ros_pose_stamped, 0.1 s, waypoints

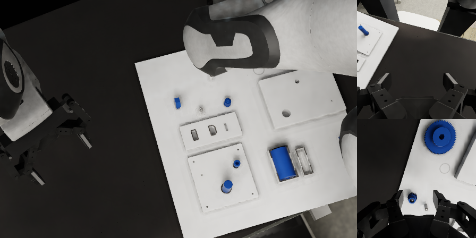R 539 -247 74, 2 1 -100, -98 -18 -2, 51. L 421 119 189, -46 -12 -88, -26 97 0, 85. Camera 168 33 1017, 28 -13 -95, -42 -91 0
right_pose: {position: {x: 0.5390, y: -0.2472, z: 0.0743}, orientation: {x: -0.768, y: 0.640, z: -0.003, w: 0.010}}
right_gripper: {position: 0.0510}
left_pose: {position: {x: 0.4206, y: 0.1192, z: 0.1894}, orientation: {x: 0.128, y: -0.961, z: 0.030, w: 0.243}}
left_gripper: {position: 0.0849}

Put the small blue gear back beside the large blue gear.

right_pose: {position: {x: 0.5453, y: -0.2275, z: 0.0652}, orientation: {x: -0.748, y: 0.663, z: 0.001, w: 0.001}}
left_pose: {position: {x: 0.4201, y: 0.1192, z: 0.1885}, orientation: {x: 0.128, y: -0.961, z: 0.031, w: 0.243}}
left_gripper: {position: 0.0850}
